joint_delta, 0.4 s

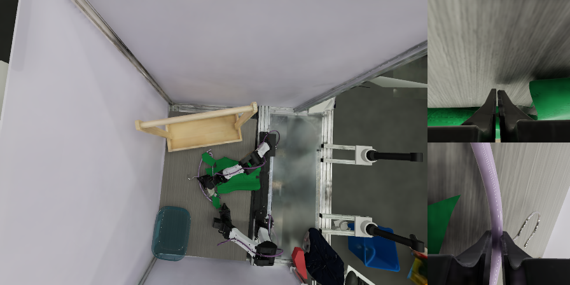R joints 38 129 80 11 9 -75, 486 -4 22, 69 35 -63, 62 15 77, 10. L joints -9 98 52 -41 13 -108, 280 184 20, 1 -23 -97, 99 13 -2, 0. Camera 388 -219 1258, 0 -6 -100, -100 -7 0

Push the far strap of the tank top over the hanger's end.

R500500500500500500490 L510523537491499510500
